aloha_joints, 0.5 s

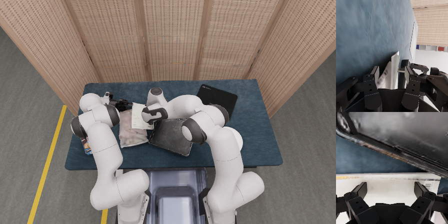R joints 25 46 14 -98 0 149 75, 534 189 16, -2 19 -98, -100 -8 0, 85. L joints 24 58 6 -83 -65 91 9, 618 342 42, 12 -93 -36, 7 -35 93, 49. Camera -126 28 1239, 50 2 -86, 3 -100 -1
[0.420, 1.011, 0.105, -1.454, -1.131, 1.587, 0.160, 0.57, 0.433, 0.798, 0.241, -1.714, 0.004, 2.594, 1.301, 1.00]

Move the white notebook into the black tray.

[0.374, 0.986, 0.088, -1.479, -1.159, 1.641, 0.153, 0.55, 0.416, 0.772, 0.254, -1.740, 0.011, 2.607, 1.281, 1.00]
